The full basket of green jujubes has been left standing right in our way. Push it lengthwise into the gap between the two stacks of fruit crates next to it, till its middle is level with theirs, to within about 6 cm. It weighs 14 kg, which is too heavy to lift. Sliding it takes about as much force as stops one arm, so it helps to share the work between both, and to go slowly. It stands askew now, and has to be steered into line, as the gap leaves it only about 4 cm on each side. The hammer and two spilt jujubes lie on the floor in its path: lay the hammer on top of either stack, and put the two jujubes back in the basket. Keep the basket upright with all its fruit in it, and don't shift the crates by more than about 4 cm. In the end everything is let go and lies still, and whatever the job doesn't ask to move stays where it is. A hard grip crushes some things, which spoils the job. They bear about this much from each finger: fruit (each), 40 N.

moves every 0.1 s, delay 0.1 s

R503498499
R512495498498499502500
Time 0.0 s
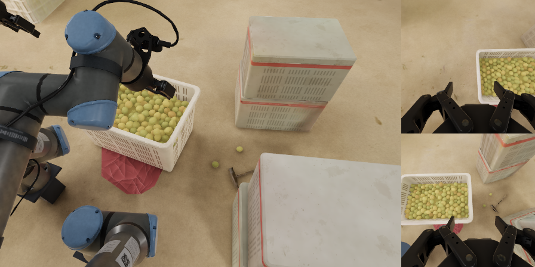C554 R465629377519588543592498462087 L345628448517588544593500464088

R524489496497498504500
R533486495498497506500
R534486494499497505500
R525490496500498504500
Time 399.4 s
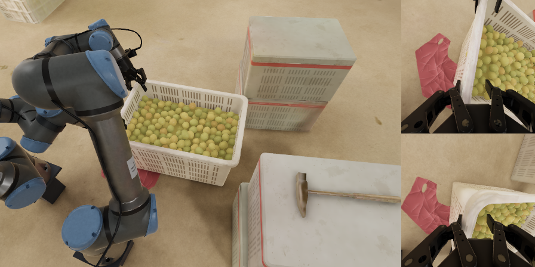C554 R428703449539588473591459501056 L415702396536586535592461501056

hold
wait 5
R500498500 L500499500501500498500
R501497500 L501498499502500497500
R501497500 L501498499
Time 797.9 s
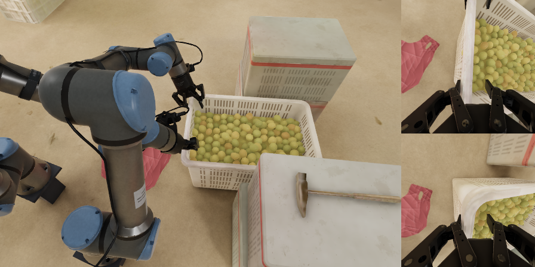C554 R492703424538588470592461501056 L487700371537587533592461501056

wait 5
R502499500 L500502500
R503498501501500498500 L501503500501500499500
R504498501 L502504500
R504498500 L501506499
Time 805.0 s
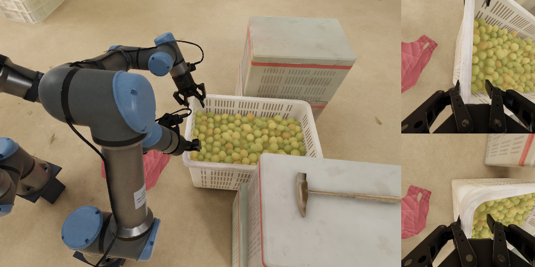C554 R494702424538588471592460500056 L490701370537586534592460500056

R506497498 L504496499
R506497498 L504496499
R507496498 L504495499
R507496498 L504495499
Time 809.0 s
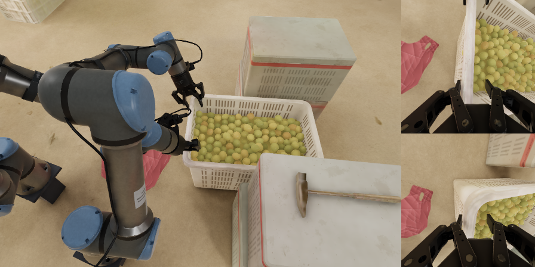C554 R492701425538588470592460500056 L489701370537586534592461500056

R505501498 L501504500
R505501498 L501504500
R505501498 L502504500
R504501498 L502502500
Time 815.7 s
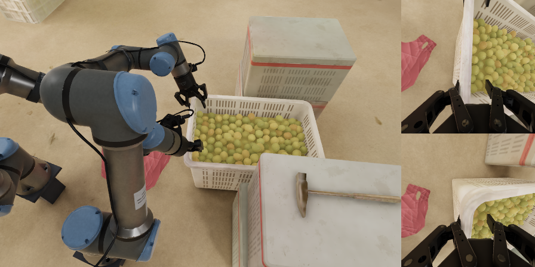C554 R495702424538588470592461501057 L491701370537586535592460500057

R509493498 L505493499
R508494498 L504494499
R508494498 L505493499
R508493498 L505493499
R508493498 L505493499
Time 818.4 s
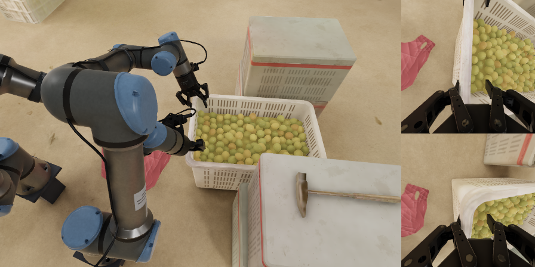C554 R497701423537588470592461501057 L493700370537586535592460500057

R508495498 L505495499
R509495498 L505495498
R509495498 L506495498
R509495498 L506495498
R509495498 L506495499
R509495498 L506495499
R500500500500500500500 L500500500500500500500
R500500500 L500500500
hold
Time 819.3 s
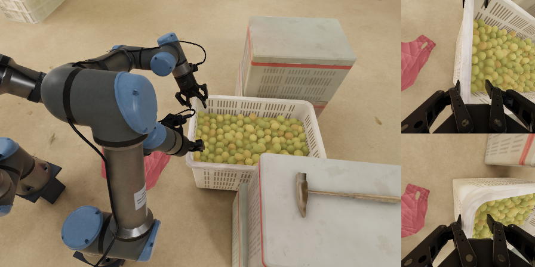C554 R496702423537588470592461501056 L492700369537586535592461500057

R492502501 L497500499
R494500500 L499499500
R496500500
hold
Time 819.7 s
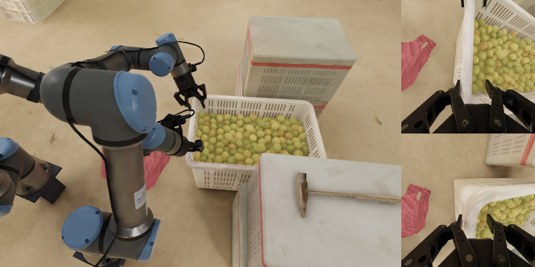C554 R494702424538588470592461501056 L492700369537586535592460500056

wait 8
R501500499500500499500 L500501500
R503500499501501498500 L500502500501500500500
R504499499 L501503500
R504499500 L501504500
R504499499 L501504499
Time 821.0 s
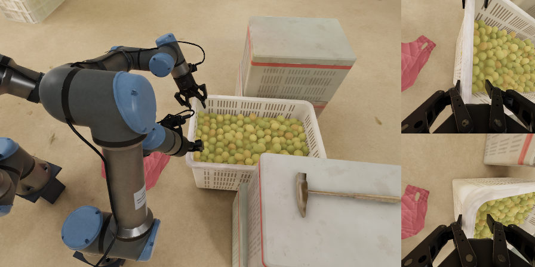C554 R495702423539587470591459500056 L492701370537586536592460500056

R504499499 L501503499
R503499500 L501502498
R503499500 L502501498
R503498500 L502499499
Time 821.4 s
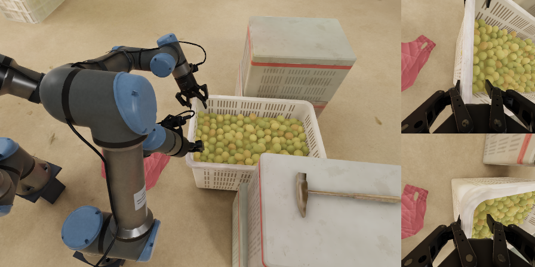C554 R496702423539587470591459500056 L492701369537586536592460500056

R504498500 L503499500
R504498500 L502498499
R505497500 L503498499
R506497500 L503498499
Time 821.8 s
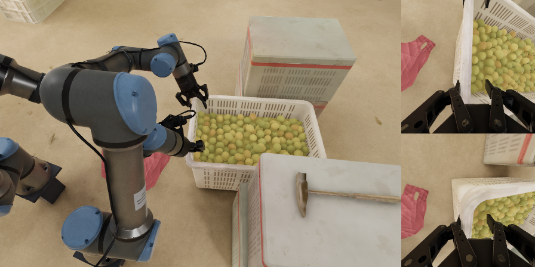C554 R496702423538588470592460500056 L493701369537586536592461500056

R506496500 L503497499
R507496500 L504497499
R507495500 L504496499
R507495500 L504496499
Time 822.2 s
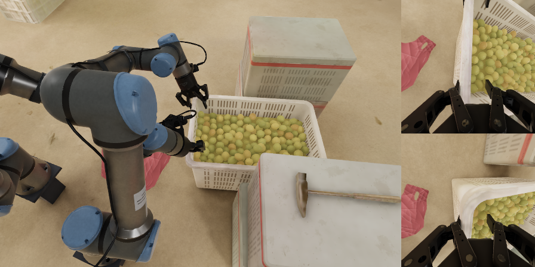C554 R496702423538588470592460500057 L493701369536586536592461500057

R507495500 L504495499
R507495500 L504495499
R508494500 L505495499
R508493500 L505494499
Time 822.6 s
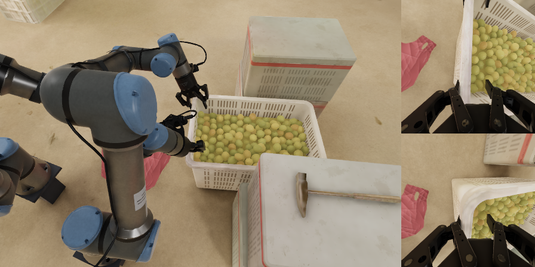C554 R497702423538588470592460500057 L493701369536586536592462500057

R507494500 L504495499
R508494500 L505494499
R508493500 L505494499
R508493500 L505494499
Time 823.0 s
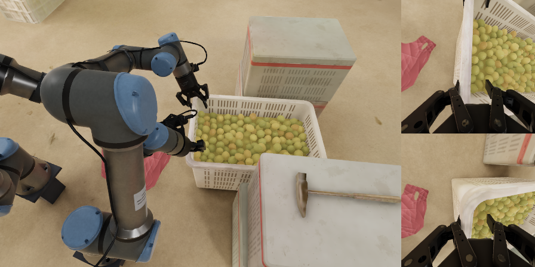C554 R497701423538588470592460500056 L493700369536586536592462500057

R508493500 L505493499
R508494500 L505494499
R508494500 L505494498
R508494500 L505495498
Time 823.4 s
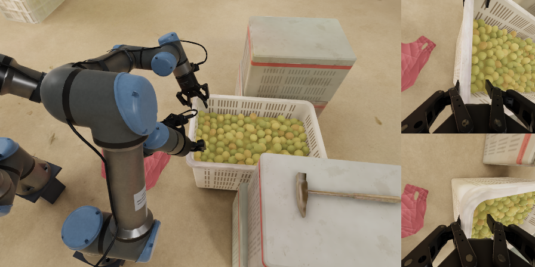C554 R497701423538588470592460500057 L493700369536586536592462500057

R508495499 L505495498
R508495499 L505495498
R508495500 L506495498
R509495500 L506495498
R508495500 L506496498
R509495500 L506496498
R509495500 L506496498
R509495500 L506496498
R509495500 L506496498
R509494500 L506495499
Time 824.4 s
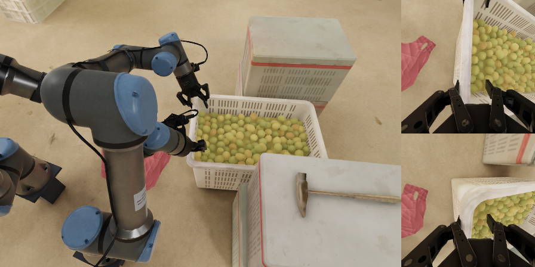C554 R497701423538588470592460500057 L494700369536586536593462500057

R508496500 L505497498
R508496500 L505496498
R508496500 L506496498
R509496500 L506496498
R509496500 L506496498
R509496500 L506496498
R509496500 L506496498
R509496499 L506496498
R509495499 L506495498
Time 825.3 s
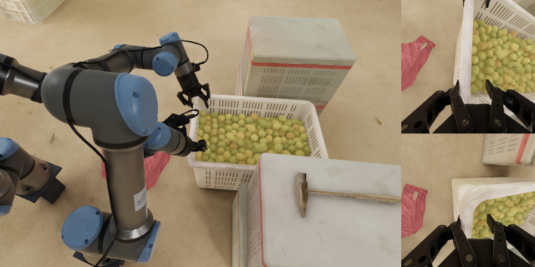C554 R498701423538588470592460500057 L494700369536586536592462500057

R509495499 L506495498
R509495500 L506495499
R500500500500500500500 L500500500500500500500
L500500500
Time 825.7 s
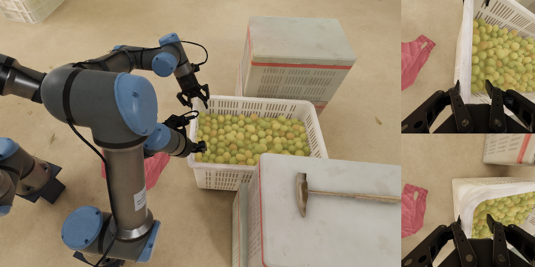C554 R497702422537588470592461500056 L494701369535587535593463500056

R495498501 L502498500
R497497502 L500501500
R497498501
hold
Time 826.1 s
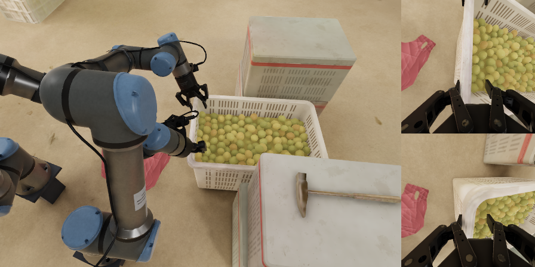C554 R496701423538588470592460500056 L494701369535587535593462500056

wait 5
R502501501 L500501500501500499500
R503501501501500499500 L499502500501499497500
R505502501 L499503500501499497500
R505502501 L498503500
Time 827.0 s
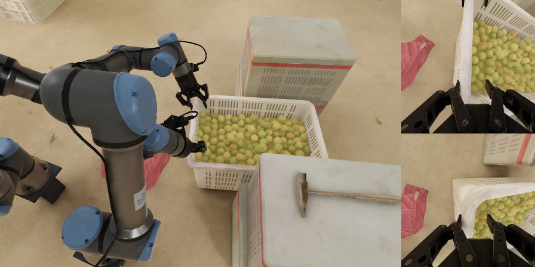C554 R497701423538587471592460500056 L494701369537585536592460500056

R504500501 L500501500
R503500501 L500500499
R503500500 L502498499
R504499500 L502498499
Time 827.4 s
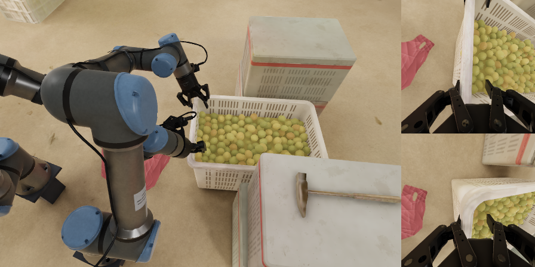C554 R498702423539588471591460500056 L494701369538585537591459500056

R504499500 L502498499
R505498500 L502498499
R506498500 L502497499
R506498500 L503496499
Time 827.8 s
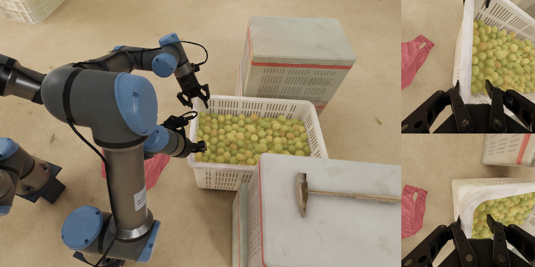C554 R498702423538588471592460500056 L494701369537585537592460500056

R507497500 L503496499
R507497500 L504495499
R507496500 L504495499
R507496500 L504494499
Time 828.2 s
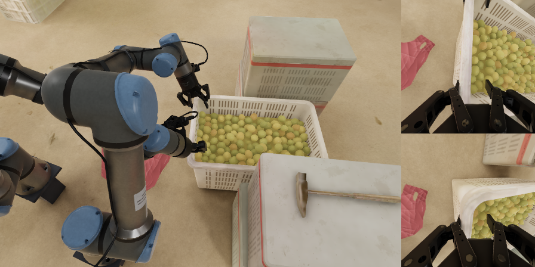C554 R498702423538588471592460500057 L494701369536586537592461500057

R508495500 L504494499
R508495499 L504494499
R508495499 L505493499
R508495499 L504493499
R508494499 L505493499
R508494499 L505492499
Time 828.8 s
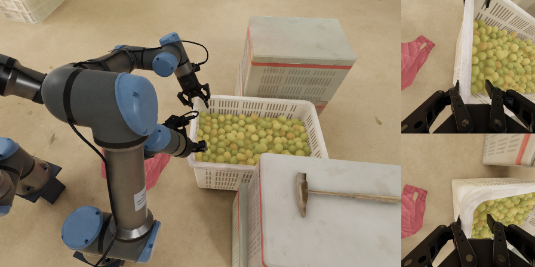C554 R498701423538588471592460500057 L495701369536586537592461500057

R508494499 L505492499
R508494499 L505492499
R508494499 L505492499
R508494499 L505493499
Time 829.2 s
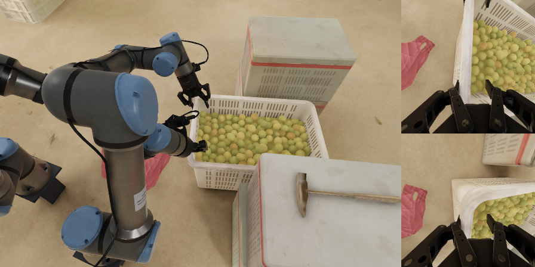C554 R498701423538588470592461500057 L495701369536586537592461500057

R508495499 L505493498
R508495499 L505493498
R508495499 L505493499
R509495499 L505493499
R509495499 L505493498
R509495499 L506494498
R508496499 L505494498
R509496499 L506494498
R509496499 L505494499
R509496499 L505494499
R509496499 L505494499
R500500500500500500500 L500500500500500500500
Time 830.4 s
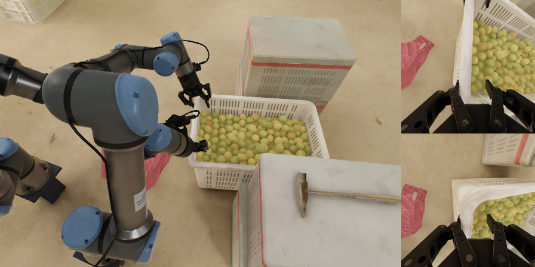C554 R499701423538588471592461500057 L495700369536586537592461500057

R500500500 L500500500
R501492499 L499498500
R502493499 L495497501
R492499502 L494498501
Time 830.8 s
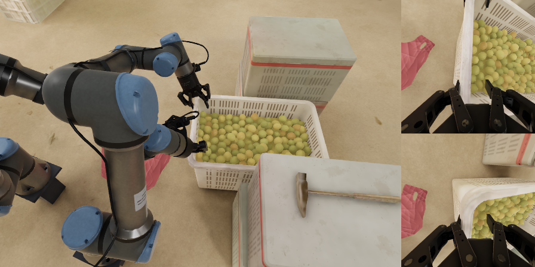C554 R498701423538588471592461500056 L495701369536586537592461500056

R494500501 L496498501
R496500500
hold
hold
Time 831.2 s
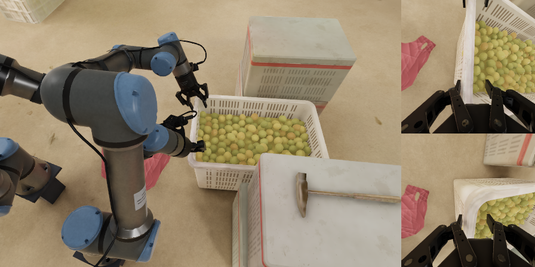C554 R496701424538588471592460500056 L493700369536586537592461500056

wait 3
R501500500 L501500500
R503500499500500499500 L501502499500500498500
R504501499 L502503499
R505501499 L501505499
R505501499 L501504499
R505502499 L501503499
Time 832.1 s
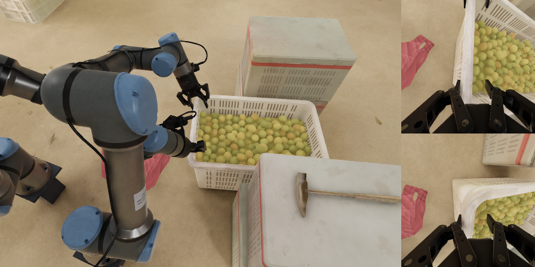C554 R498701423538588471592460500056 L494701369538585537591459500056

R504501499 L502502499
R503501499 L502501499
R504500499 L502500499
R504499499 L502500499
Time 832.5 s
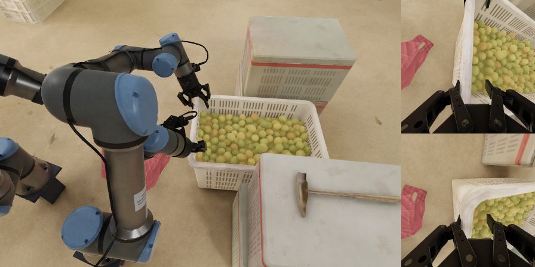C554 R498701423538588471592460500056 L495701369538585537591459500056

R505499499 L502499499
R506499499 L502499499
R507498499 L503498499
R507498499 L504497498
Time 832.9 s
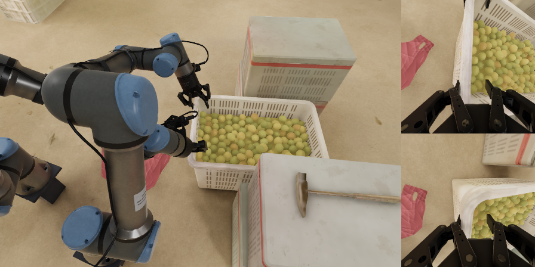C554 R498701423538588471592461500057 L495701369537585537592460500057

R507497499 L504496498
R508497499 L504496498
R508497499 L504496498
R508496499 L504495499
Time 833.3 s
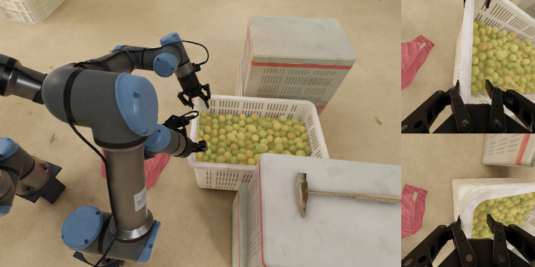C554 R499701423538588471592461500057 L495701369536586537592461500057

R509496499 L505495498
R509495499 L505494498
R509495499 L505494498
R509495499 L505494499
R509495499 L505494499
R509495499 L505493499
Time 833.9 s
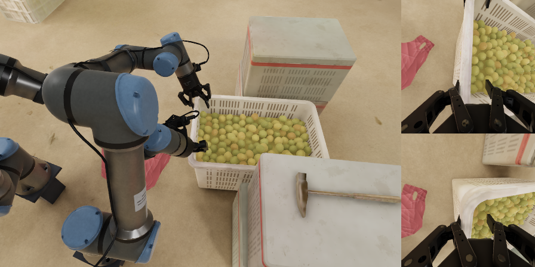C554 R499701423537588471592461500057 L495700369536586537592461500057

R509495499 L505493499
R509494499 L505493499
R508495499 L505494499
R509495499 L505494499
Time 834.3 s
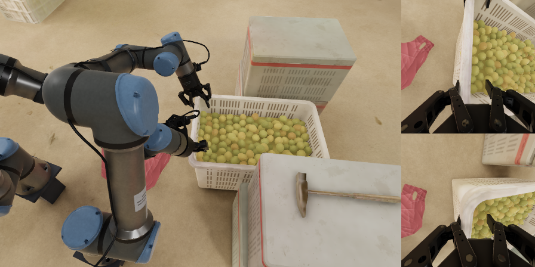C554 R499701423537588471592461500057 L496700369536586537592461500057

R508496499 L504495499
R508496499 L504495499
R508496499 L505495498
R509496499 L505495498
R509496499 L505495498
R509496499 L505495499
R509496499 L505495499
R509496499 L505495499
R509497499 L505495499
R510496499 L505495498
R509497499 L505496498
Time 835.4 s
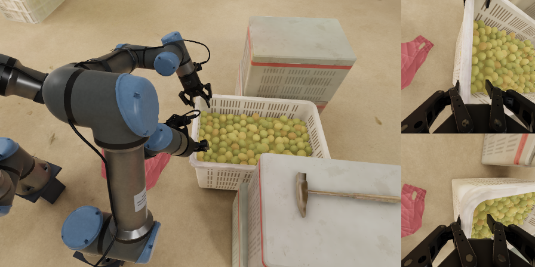C554 R500700423537588471592461500057 L496700369536586537592461500057

R509497499 L505496499
R509497499 L505496499
R509497499 L505496499
R509497499 L505496498
R509497499 L505496499
R509497499 L505496499
R509497499 L505496498
R500500500500500500500 L500500500500500500500
R500500500 L500500500
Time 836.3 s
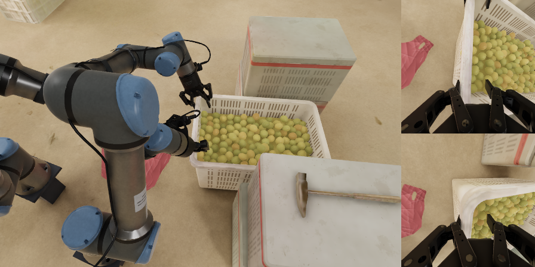C554 R500701423537588471592461500056 L496700369536586537592461500057

R498497501 L500497501
R498497501 L498498502
R493498502 L495500501
R495500501 L490500501
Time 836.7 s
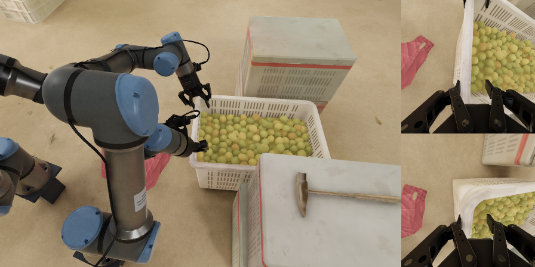C554 R499701423537588471592461500056 L495700369536586537592461500056

R496500501 L494501500
L496501500
hold
hold
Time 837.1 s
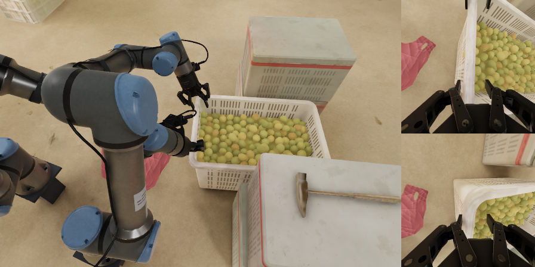C554 R498701423537588471592461500056 L493700369536586537592461500056

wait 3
R501501500 L501502500501500499500
R502501499500500498500 L502502500
R503502499 L503503500
R503502499 L503503499
R503502500 L504503499
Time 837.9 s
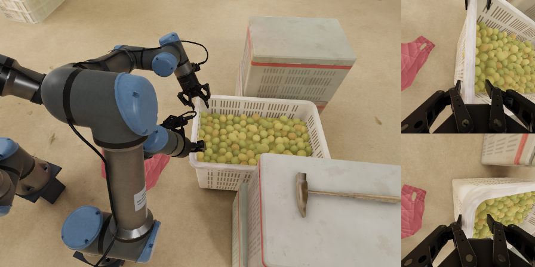C554 R499701423539587471591459500056 L494700369537585538592460500056

R503502499 L503502499
R503503499 L504502499
R503503499 L504502499
R504503499 L504501499
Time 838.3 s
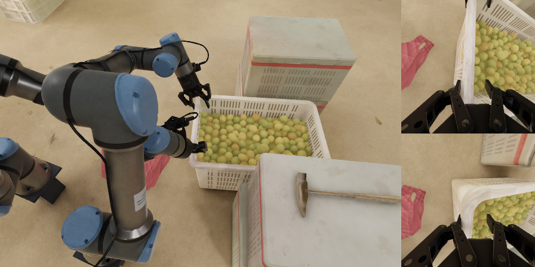C554 R499701423539587471591459500056 L495702369537585538592460500056

R503502499 L503498500
R504501499 L502497500
R504500499 L502497500
R505499499 L502497500
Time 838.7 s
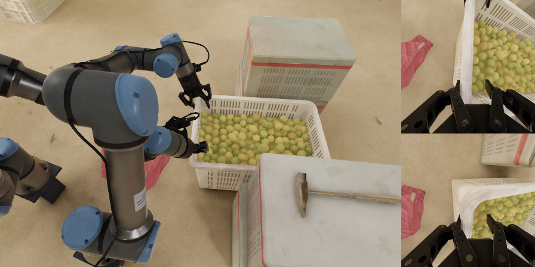C554 R500701423539588471591460500056 L496702369537585538592460500056

R505499499 L503496499
R506499499 L502497499
R507498499 L503496499
R507498499 L503496499
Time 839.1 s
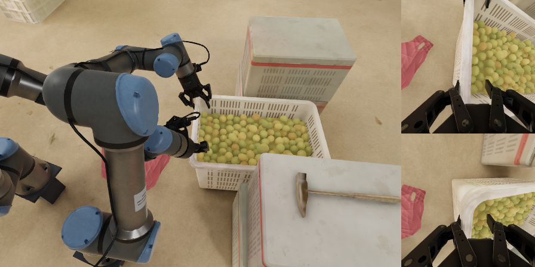C554 R500701423538588471592460500057 L496701369537585538592460500056

R507497499 L503495499
R507497499 L504495499
R508496499 L504494499
R508496499 L504494499
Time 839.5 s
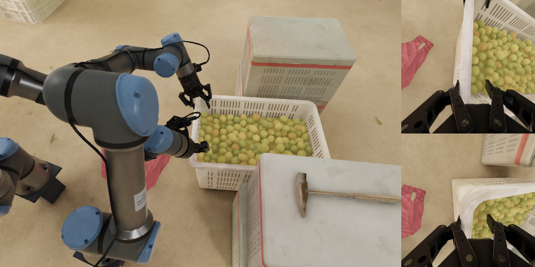C554 R500701423538588471592460500057 L496701369536585538592461500057

R508495499 L504493499
R509495499 L504493499
R509495499 L505493499
R509494499 L505492499
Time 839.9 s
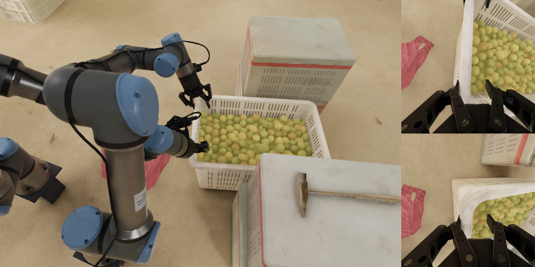C554 R500701423538588471592460500057 L496701369536586538592461500057

R509494498 L505492499
R509494498 L505492499
R509494498 L505492499
R509494498 L505492499
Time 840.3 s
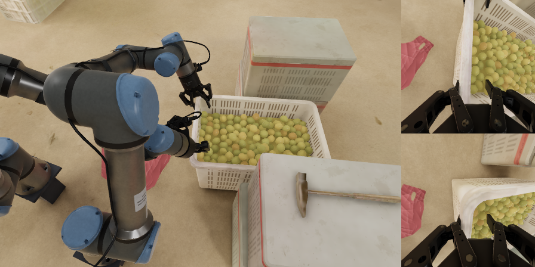C554 R500701423538588471592460500057 L497701369536586538592461500057

R509495498 L505492499
R509495498 L505493499
R509495498 L505493499
R509495498 L505493499
R510495499 L505493499
R510496499 L506493499
R510496499 L506493499
R509496498 L505494499
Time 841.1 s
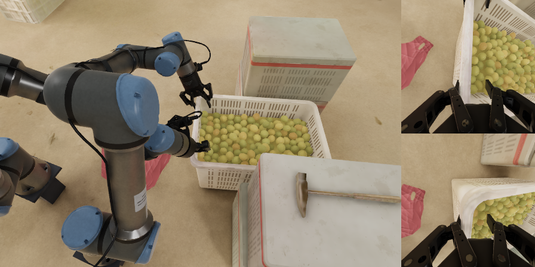C554 R501701423538588471592460500057 L497700369536586538592461500057

R500500500500500500500 L500500500500500500500
R500500500 L500500500
L498494501
R497502501 L498494501
